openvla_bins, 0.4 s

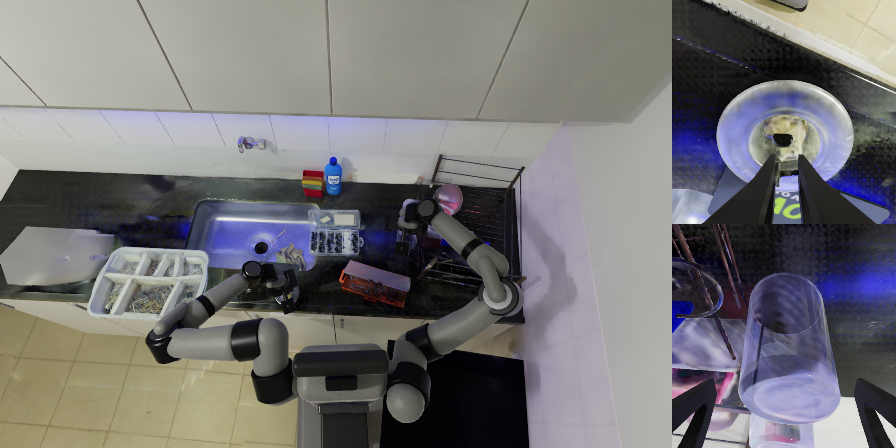R 242 13 1237, 22 24 95, -96 -12 25, 89. L -180 235 1290, 3 47 88, -94 31 -14, 14. Camera 1282, -2 -47 -88

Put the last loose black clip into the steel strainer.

128 132 133 127 129 128 246 128 130 131 127 127 128 0
